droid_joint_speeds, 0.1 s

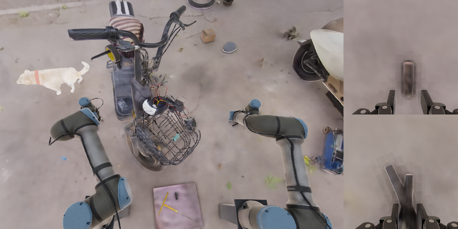R joints -96 -181 -57 -32 91 57, 715 -578 44, -1 -1 -100, -89 -46 1, 26. L joints -57 -182 -52 -37 89 -84, 704 676 46, -1 0 -100, 89 45 0, 37. Camera 77 21 1467, 43 1 -90, 2 -100 0

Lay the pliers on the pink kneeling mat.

[0.00, 0.12, -0.12, 0.00, 0.00, 0.00, 1.00, 0.00, 0.00, 0.00, 0.00, 0.00, 0.00, 0.58]
